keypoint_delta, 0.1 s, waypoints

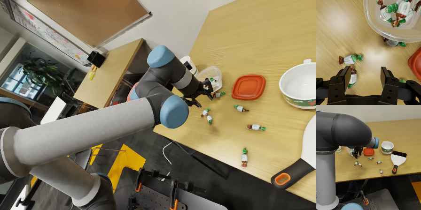R -193 503 395, -1 100 0, 98 1 21, 45. Camera 585, -54 60 60, 74 67 0

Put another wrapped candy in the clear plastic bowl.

R478522454507500496496499501
